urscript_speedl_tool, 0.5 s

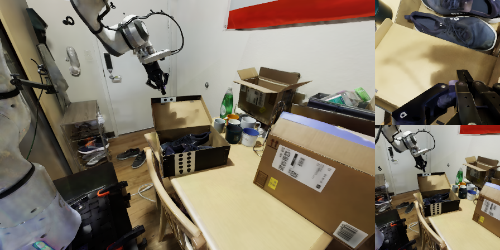R -119 222 760, 40 91 -10, -77 27 -57, 0. Camera 539, 2 48 88, 100 -3 0

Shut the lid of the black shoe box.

speedl(in_tool([-0.135, -0.003, -0.044, 0.22, 0.23, -0.03]), a=5)
rq_move(255)
